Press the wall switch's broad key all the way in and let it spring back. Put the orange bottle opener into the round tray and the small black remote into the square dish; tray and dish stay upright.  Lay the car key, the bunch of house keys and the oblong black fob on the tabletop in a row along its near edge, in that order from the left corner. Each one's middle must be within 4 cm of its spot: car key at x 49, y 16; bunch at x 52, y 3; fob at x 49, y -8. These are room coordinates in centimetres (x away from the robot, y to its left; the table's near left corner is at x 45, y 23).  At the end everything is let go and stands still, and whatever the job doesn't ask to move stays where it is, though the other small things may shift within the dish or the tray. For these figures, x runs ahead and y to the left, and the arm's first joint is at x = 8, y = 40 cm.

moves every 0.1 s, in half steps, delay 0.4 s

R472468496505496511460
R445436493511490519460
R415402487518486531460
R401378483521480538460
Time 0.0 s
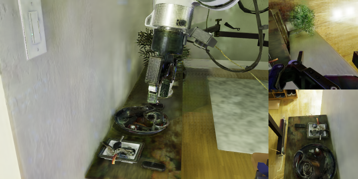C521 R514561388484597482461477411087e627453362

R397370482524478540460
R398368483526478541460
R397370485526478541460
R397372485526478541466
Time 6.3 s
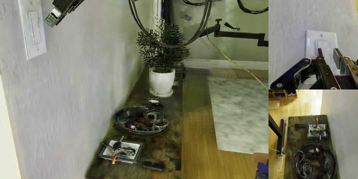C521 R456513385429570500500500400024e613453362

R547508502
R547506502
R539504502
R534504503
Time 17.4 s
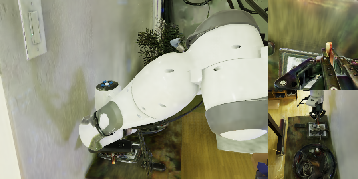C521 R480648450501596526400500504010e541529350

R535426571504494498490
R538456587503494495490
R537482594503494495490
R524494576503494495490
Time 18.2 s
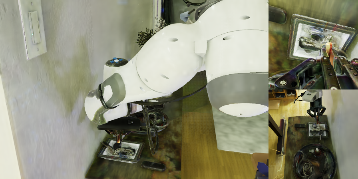C521 R485631461498595530400498500010e542519351

R502508580506492499490
R502510585507492497490
R502510595508492498490
R499512581507494497490
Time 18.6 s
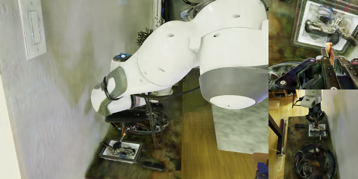C521 R489629472498595531400499497010e542520359

R501512582506494499490
R500514587506492499490
R502512595506490499490
R499514578506492499490
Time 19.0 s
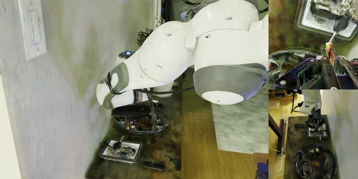C521 R492629483497594533400499494010e542521366

R501514582506492499490
R500514584506492499490
R500516591507490497490
R496516572506492499490
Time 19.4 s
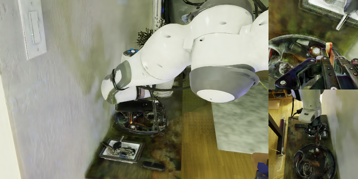C521 R495629496496594535400499492010e543524375

R498520575506492499490
R498522580506492499490
R498522580507490497490
R499540581507490497490
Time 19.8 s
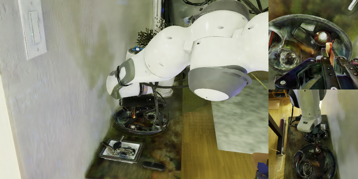C521 R498628508495593537401499490010e545527383

R499556574505490496490
R494560556505490496490
R489570536503492495490
R483572518503492495490e530558541
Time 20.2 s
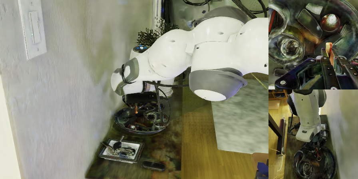C521 R500628519493592539401498488010e548531392

R480570506502494497490e526552534
R481562500
R486552500
R488546500
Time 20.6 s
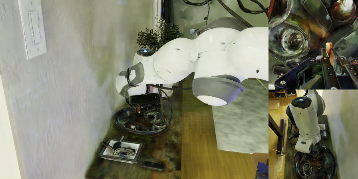C521 R503633528492591541401498485010e552538400

R488544500
R489544498
R491544496e518530519
R491546496e518528519
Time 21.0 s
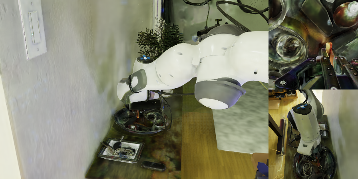C521 R502640528491591541401498483010e554542403

R492540494
R492530494
R492524494
R492522494
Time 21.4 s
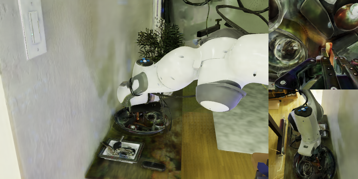C521 R501643529491591541402499483010e556544404

R493522493
R494522494
R498518496
R501512498
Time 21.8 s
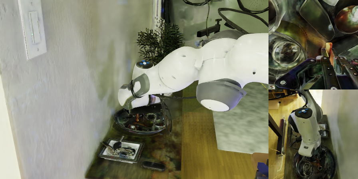C521 R501644529491591542402498483010e557545406

R502504501
hold
R502496501
R501496498
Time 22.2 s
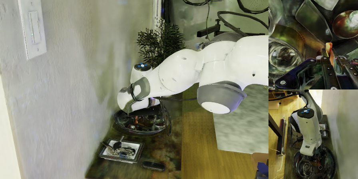C521 R500647528492591542401499483010e557546406

R502498497
R502498497
R502498497
R502498497
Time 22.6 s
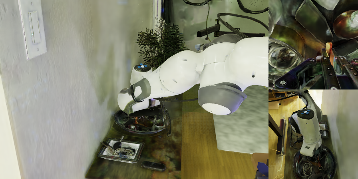C521 R500647529492590542401499483010e558547407

R501496498
R501496498
R501496498501500498516
R501496498501500498516
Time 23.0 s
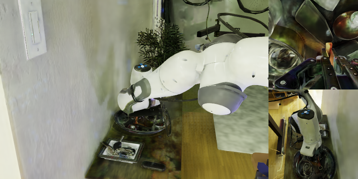C521 R500647528492591541401499483010e558547407

R499498497500500500516
R502500497500500500507
R502500497
R504500498
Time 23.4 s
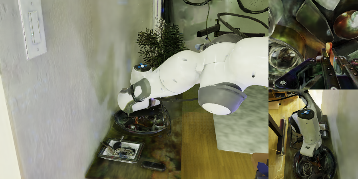C521 R500647528493591542401500483014e558547407

hold
hold
hold
hold
hold
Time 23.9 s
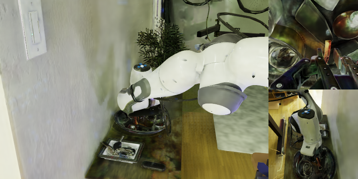C521 R500647528493591542401500483025e558547407

R498472499
R498446499497502501500
R492420480486510503500
R486402460476518503500
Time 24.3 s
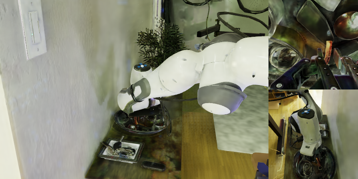C521 R500647528493591541401500483025e557546406

R479426434471524505500
R472456415471528505500
R473488403473528504500
R474512401474528502500
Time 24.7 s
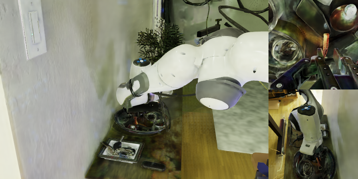C521 R499640527493592540401499486025e556542405

R476520403474526502500
R476518410476526503500
R472512415475526505500
R471508421476524508500
